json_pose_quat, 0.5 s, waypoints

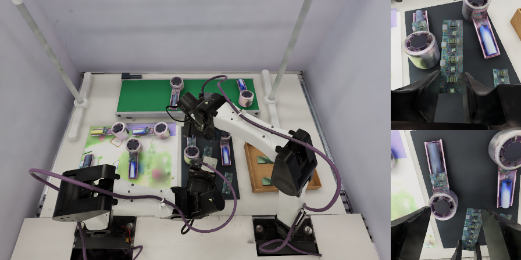R 298 -17 133, 43 -3 -90, -12 -99 -2, 69. L 184 -29 89, 94 -19 -30, -20 -98 -2, 28. Camera -113 9 851, 52 0 -86, 2 -100 2
{"right": {"position": [0.298, -0.017, 0.133], "rotation": [0.002, 0.974, -0.059, 0.219], "gripper": 0.069}, "left": {"position": [0.184, -0.029, 0.089], "rotation": [0.054, 0.801, -0.087, 0.590], "gripper": 0.028}}

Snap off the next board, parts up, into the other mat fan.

{"right": {"position": [0.273, -0.048, 0.114], "rotation": [0.024, 0.970, -0.097, 0.221], "gripper": 0.070}, "left": {"position": [0.184, -0.028, 0.089], "gripper": 0.000}}
